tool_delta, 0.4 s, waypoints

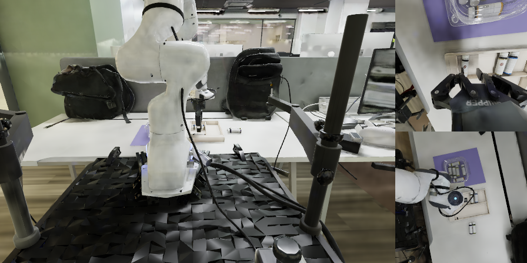R 8 395 1113, 1 100 -2, 9 2 100, 42. Camera 443, 0 35 94, 100 0 0

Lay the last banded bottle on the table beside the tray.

R504499504498501501499
